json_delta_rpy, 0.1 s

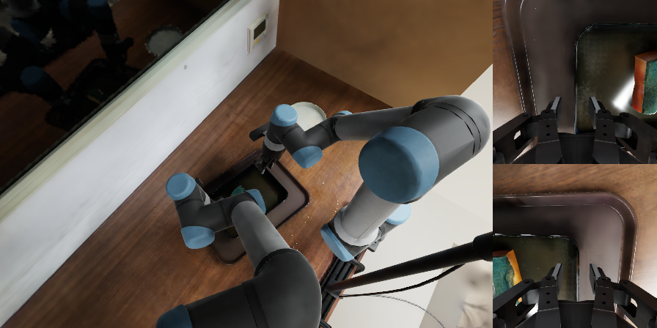R 399 -223 59, 5 17 -98, -29 -94 -17, 34. L 431 44 56, -22 -11 -97, -28 -94 17, 34. Camera 178 221 1065, 26 -37 -89, -82 -57 0

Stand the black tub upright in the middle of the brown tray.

{"right": {"position": {"x": -0.8, "y": -2.1, "z": 12.3}, "rotation": {"roll": 0.1, "pitch": -0.1, "yaw": 0.0}, "grip": 0.87}, "left": {"position": {"x": 2.6, "y": 1.7, "z": 12.5}, "rotation": {"roll": 0.1, "pitch": 0.2, "yaw": 0.0}, "grip": 0.87}}
